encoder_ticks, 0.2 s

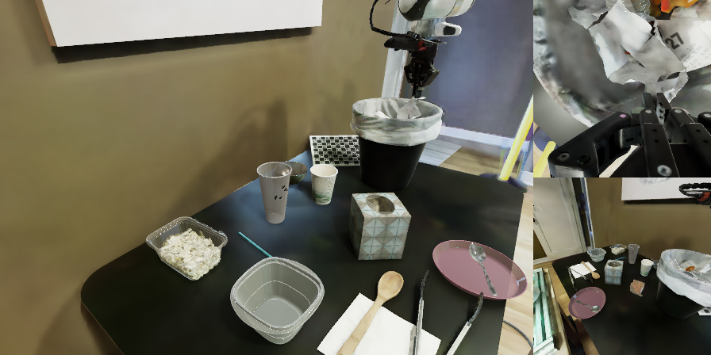R joints -30 33 -11 -79 3 112 79, 557 -450 320, -3 -4 -100, 87 -50 -1, 8. Camera 209 607 552, 63 -63 -47, -72 -70 -3
1711,2427,1921,1144,2084,3327,2943,8

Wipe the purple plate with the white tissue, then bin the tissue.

1701,2451,1933,1151,2111,3339,2916,0
